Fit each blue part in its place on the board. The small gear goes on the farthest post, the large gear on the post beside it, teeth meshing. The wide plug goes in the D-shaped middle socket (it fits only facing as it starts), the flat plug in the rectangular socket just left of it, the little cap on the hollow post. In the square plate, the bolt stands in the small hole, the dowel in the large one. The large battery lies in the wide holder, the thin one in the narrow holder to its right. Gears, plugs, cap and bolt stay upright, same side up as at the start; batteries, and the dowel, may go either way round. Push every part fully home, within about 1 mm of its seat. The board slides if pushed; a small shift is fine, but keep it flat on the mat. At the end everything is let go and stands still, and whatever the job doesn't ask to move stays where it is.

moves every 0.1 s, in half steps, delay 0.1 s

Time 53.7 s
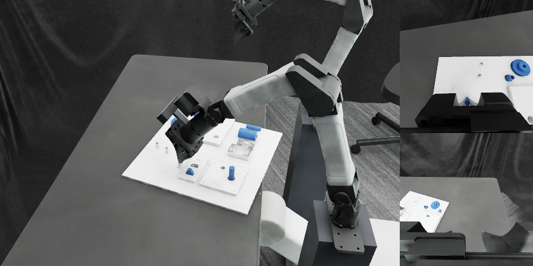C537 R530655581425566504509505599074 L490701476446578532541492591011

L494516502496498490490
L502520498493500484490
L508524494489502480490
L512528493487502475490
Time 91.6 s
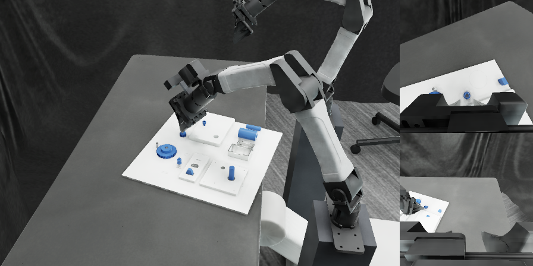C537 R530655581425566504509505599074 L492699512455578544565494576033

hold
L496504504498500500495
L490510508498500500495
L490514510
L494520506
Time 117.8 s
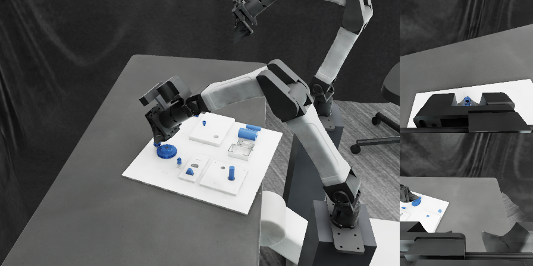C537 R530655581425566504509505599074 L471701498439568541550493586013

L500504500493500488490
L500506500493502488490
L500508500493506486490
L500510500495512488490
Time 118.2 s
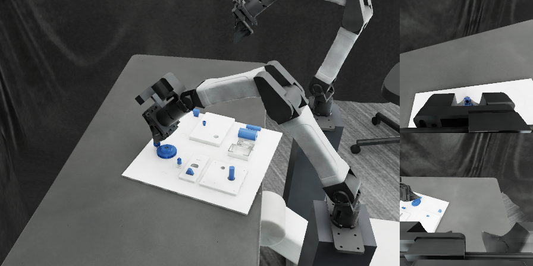C537 R530655581425566504509505599074 L471701499444574538550493586013

L500512500494516490490
L504514504498520494490
L504514504500524496490
L504512504502524498490
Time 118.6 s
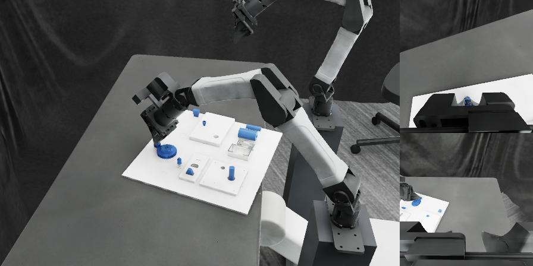C537 R530655581425566504509505599074 L471702499450578539555494583013

L504512504502524498490
L504510502502522498490
L506510500502520498490
L508508498502520496490
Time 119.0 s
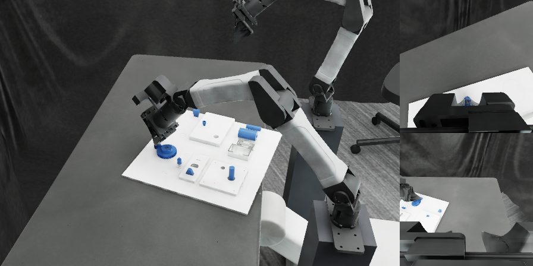C537 R530655581425566504509505599074 L471703498455578544564494576013

L508510498502518496490
L508508498502514496490
L508508498500510496490
L508510498500506496490
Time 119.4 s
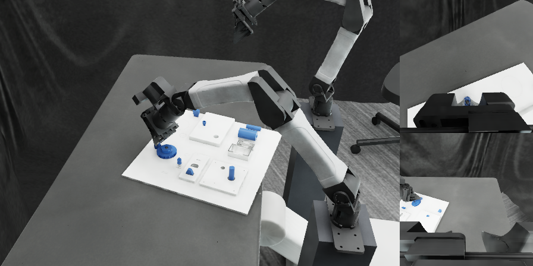C537 R530655581425566504509505599074 L471703498458577547569494572013

L508510498500504494490
L508510498502502494490
L508508498
L508508498
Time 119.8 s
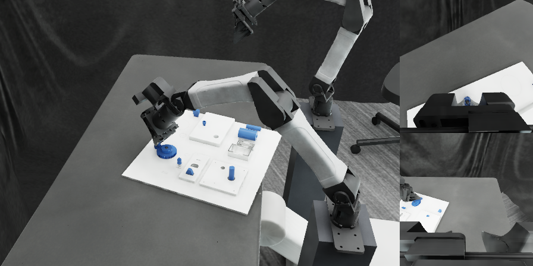C537 R530655581425566504509505599074 L471703498459577548570493571013

L508508498
L508508498
L508508498
L508508498
L506508498
L506508498
L506508498
L506508498
L506508498
L506508498
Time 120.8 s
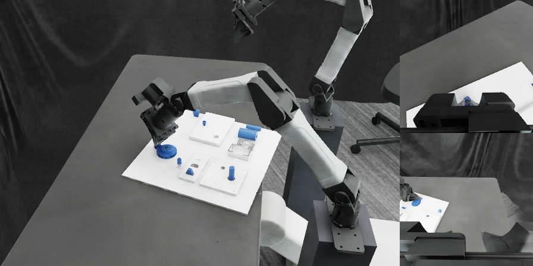C537 R530655581425566504509505599074 L471703498459577549571492570013

L506508496
L506508496
L502502498
L500498500500500500490
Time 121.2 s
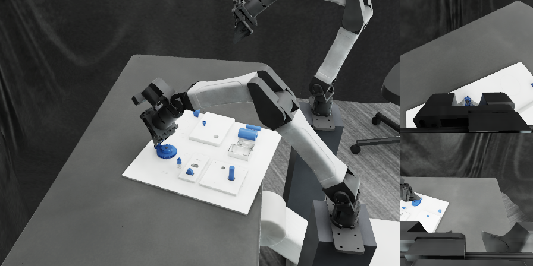C537 R530655581425566504509505599074 L471703498460577550571492570013

L498498498500500500514
L498498498498500500513
L500498500498500500512
L492492502
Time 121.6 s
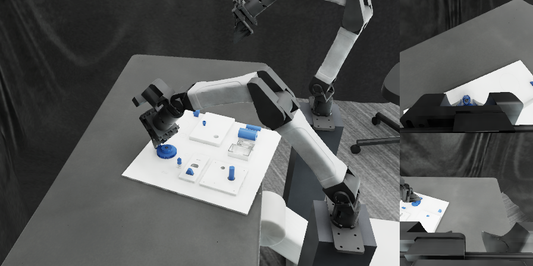C537 R530655581425566504509505599074 L472705498462578549571490570027

L484484503502498508500
L482484503502498508500
L484484503502498508500
L484484505502498508500
L486454497504498510500
L488424490503498512500
L502398494505496514500
L516372503507496516500
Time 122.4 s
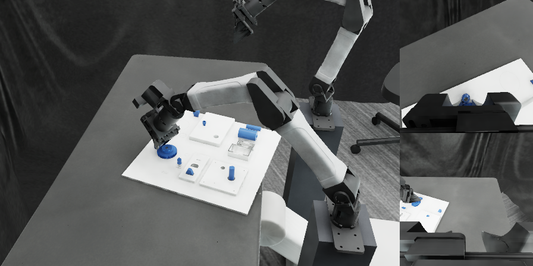C537 R530655581425566504509505599074 L473705497463579549571490570025

L533372527507490518500
L542388550509484518500
L549418568509482516500
L553446580509480514500
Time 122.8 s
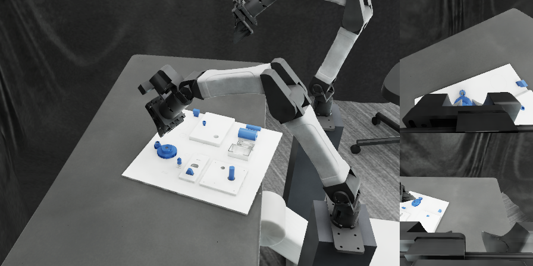C537 R530655581425566504509505599074 L478693500457577548568492573025

L547458574511474516500
L535452566511468518500
L529442565513466521500
L523434571515464525500
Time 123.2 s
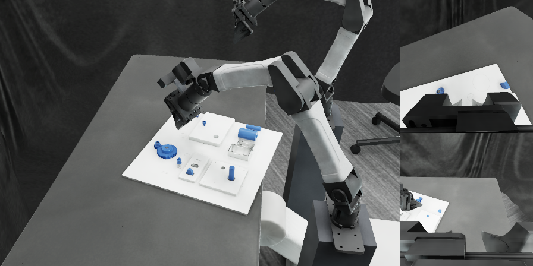C537 R530655581425566504509505599074 L490696513454577544562492578025

L525436571517464525500
L531442571515466523505
L531446569513466521505
L529450571513468519500
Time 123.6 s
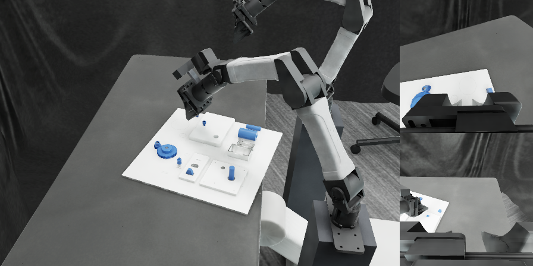C537 R530655581425566504509505599074 L498695525445574539552494585027

L521460569511472516500
L515478561509478512500
L514500543504482508500
L513510529500484504500
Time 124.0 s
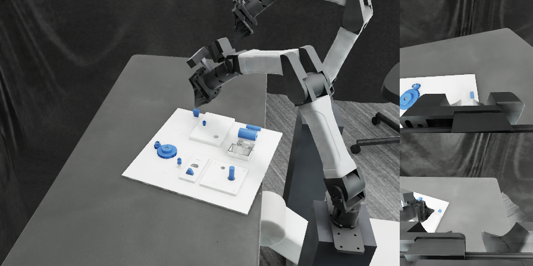C537 R530655581425566504509505599074 L504692538436568536544493590029

L505502518500488504500
L497498514502490504500
L490492510504494506500
L486494507504494506500
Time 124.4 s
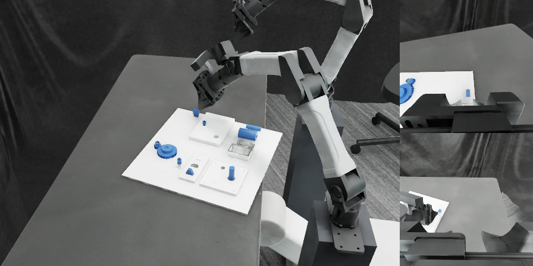C537 R530655581425566504509505599074 L506696540436569533541495591029

L486496509504496506500
L484498509504496506500
L482496511506496506500
L479494513506496506500
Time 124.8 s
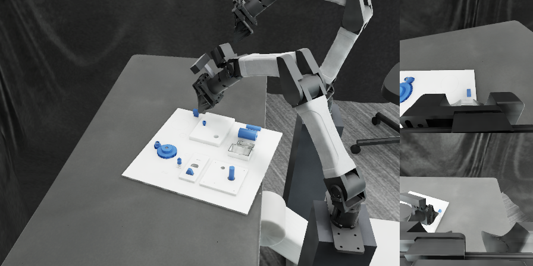C537 R530655581425566504509505599074 L506699539436570531540496592029

L481486515508498508500
L481478515508498508500
L483472515510498508500
L483472513508498508500
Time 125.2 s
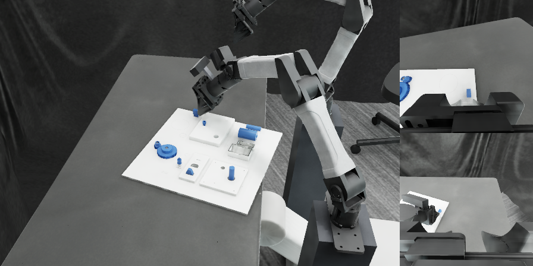C537 R530655581425566504509505599074 L505702539436571530540497592029

L485472515508498508500
L485472513508498508500
L487476513508498508500
L490484508506498506500
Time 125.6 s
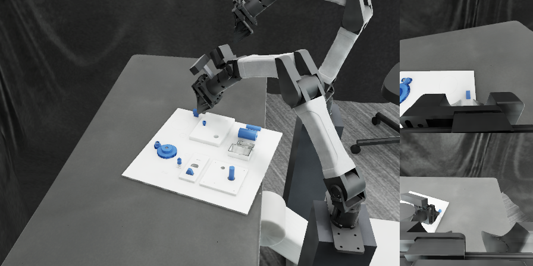C537 R530655581425566504509505599074 L504700540435569531540496592029

L496490504
L498494500
L500496500
hold
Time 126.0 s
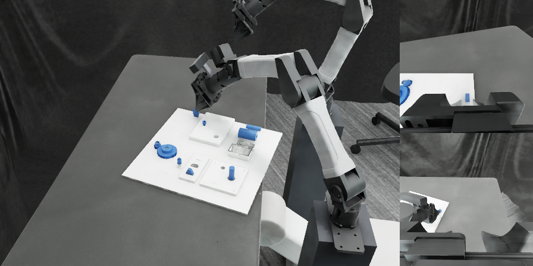C537 R530655581425566504509505599074 L503699541433567532539495592029

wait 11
L496504502
L490510504500498500500
L488514507
L486520509
L486530505498496498500
L490544500496496496496
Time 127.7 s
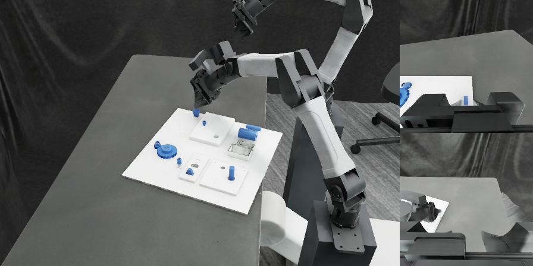C537 R530655581425566504509505599074 L502697543432565534539494592029

L494550496496496496500
L494546494496498496500
L494540494
L494538494
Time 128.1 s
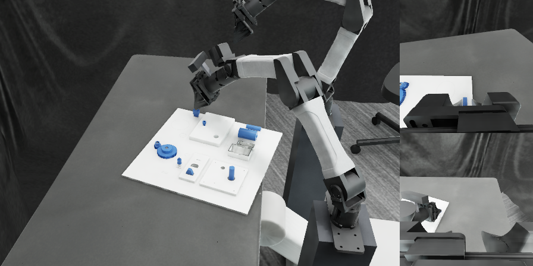C537 R530655581425566504509505599074 L502699544432565533538493592024

L496538492496498498500
L498540492494498496500
L498540492494498496500
L500540492494498496500
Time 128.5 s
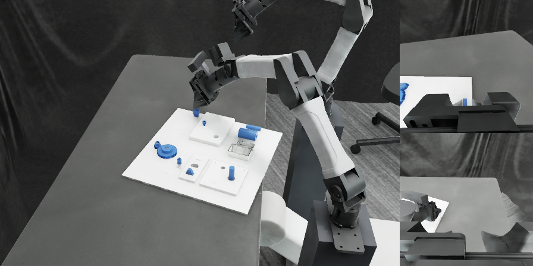C537 R530655581425566504509505599074 L501698544432565534538493592024

L498538492494498496500
L498526492
L498512494
hold
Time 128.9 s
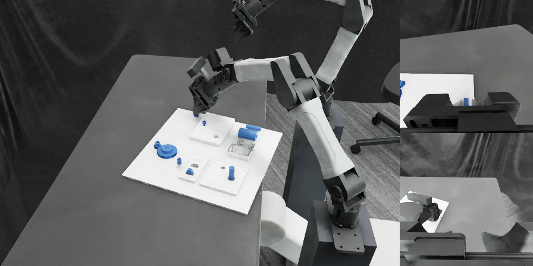C537 R530655581425566504509505599074 L501704543433567531537494593024

L502496500
L502496502
L502496502
L502496502
L502496502
L502496502
L502496502
L502496500
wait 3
L500496500
L500496500
L500496500
L500496500
L500494502
L500492502
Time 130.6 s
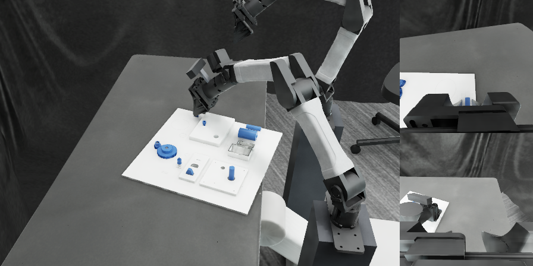C537 R530655581425566504509505599074 L501704542433568531537495593024

L498492502
L498496502502500502476
L498498502502500502476
L500498502500500502488
L500498500500500500491
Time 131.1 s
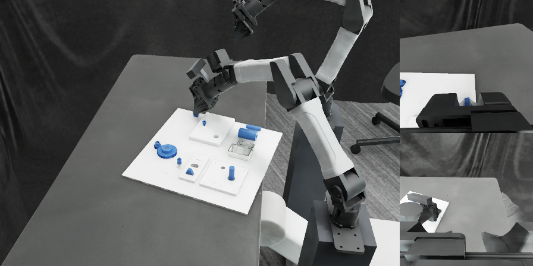C537 R530655581425566504509505599074 L501704542433567531537495593010

L500498500500500500491
L500498500500500500491
L498470504504500502491
L496440506506500504491
L496416492508500504491
L499392478510502502491
L498396454512502503491
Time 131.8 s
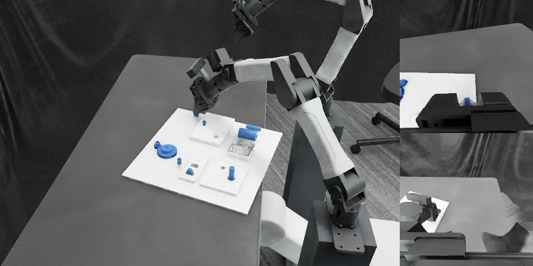C537 R530655581425566504509505599074 L501702542433567530537495593010

L497422428512504499491
L496460414508504494491
L494488416506508492491
L497498422508510492491
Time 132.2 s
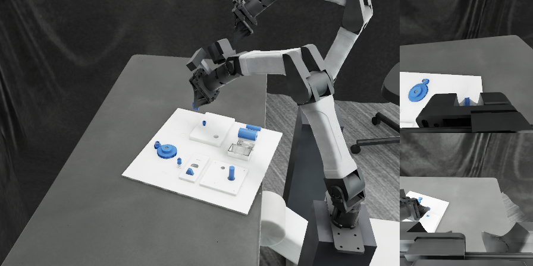C537 R530655581425566504509505599074 L501690529432566532535490593010

L503494430510514492491
L501480434514514495491
L497468438518514497491
L495466438518514497491
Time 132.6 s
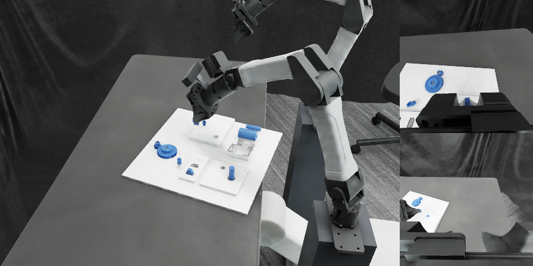C537 R530655581425566504509505599074 L501693513437570533535487593010

L497470434516514497491
L499476434516516497491
L503482432514516495491
L503486432512516495491
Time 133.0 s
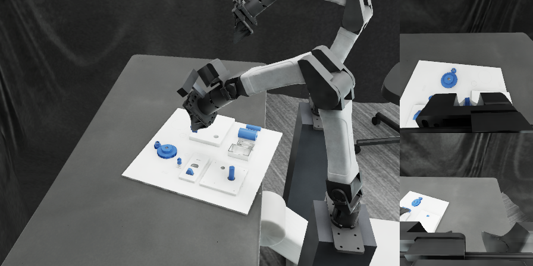C537 R530655581425566504509505599074 L500690499440570538535480592010

L503488432510516494491
L505490432510516494491
L507498436508516496491
L508506444506516496491
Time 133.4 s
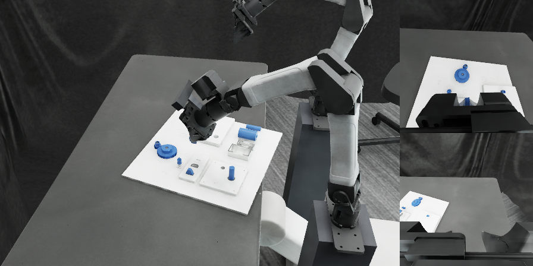C537 R530655581425566504509505599074 L500690485443571541535475590010

L508508458504514498491
L505506470504514498491
L505500484504512500491
L502500494504510502491
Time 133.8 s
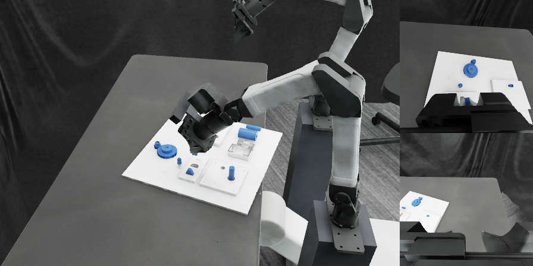C537 R530655581425566504509505599074 L500693476447573543536474590010

L504504502504510502491
L502508506504508502491
L500510504504508502491
L498512504504506502491
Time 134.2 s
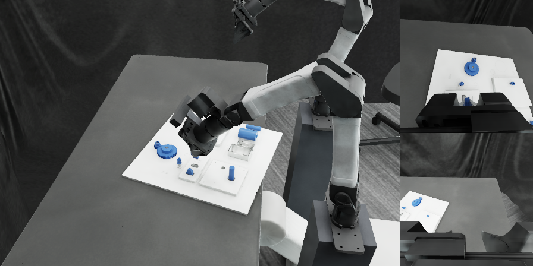C537 R530655581425566504509505599074 L501694475448573544538473589010

L498516502504506500491
L498520502
L498518504
L500516504
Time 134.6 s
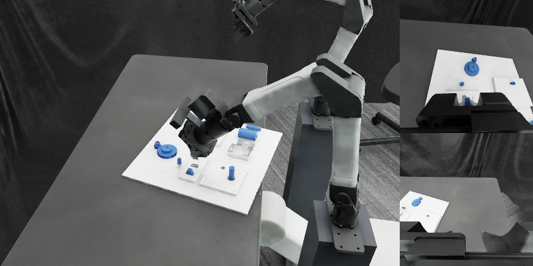C537 R530655581425566504509505599074 L501695475447572545538473588010

L500516504
L502516504
L502516504
L502516502
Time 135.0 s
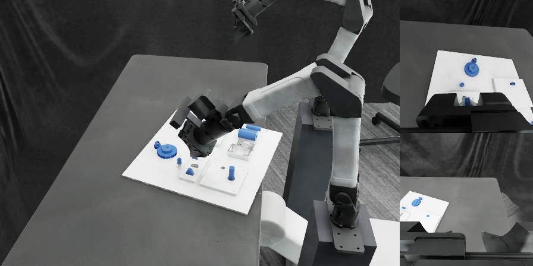C537 R530655581425566504509505599074 L500695475447571545539473588010

L502516502
L502512500
L502506500
hold
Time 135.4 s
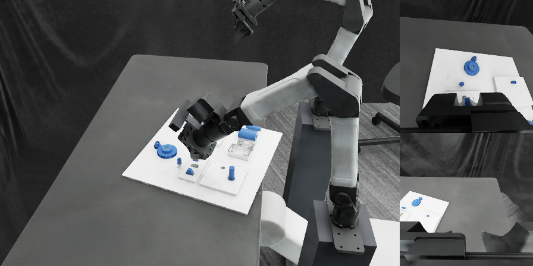C537 R530655581425566504509505599074 L501698475449572547540472587010

hold
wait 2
L500504498498500500491
L500510498496502500491
L502514498
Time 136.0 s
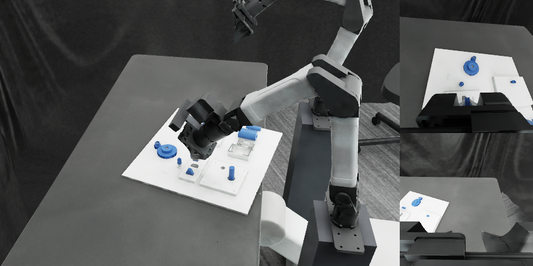C537 R530655581425566504509505599074 L501697475449572547540472587010

L502518498496500496491
L504518498
L502516498
L502514498496500496491
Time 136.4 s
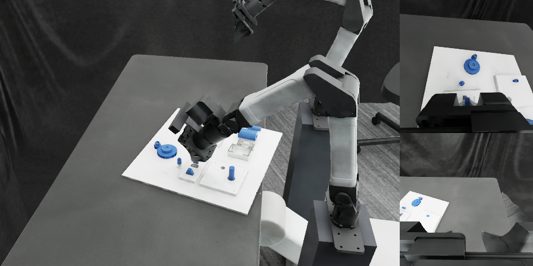C537 R530655581425566504509505599074 L501700475450573547541472587010

L502512498
L502512498
L500508498
L500504500
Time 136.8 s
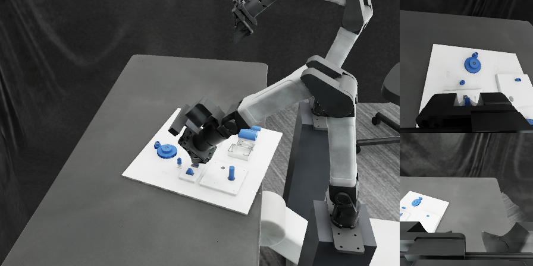C537 R530655581425566504509505599074 L501701475451574546541472587010

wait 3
L498506498
L498508496
L494508496
L492506494498496500491
L492506494
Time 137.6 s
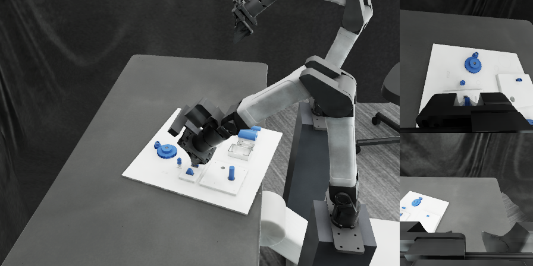C537 R530655581425566504509505599074 L501702475451574546541473587010

L492506494
L492506496
L492506496
L492508496494496500491
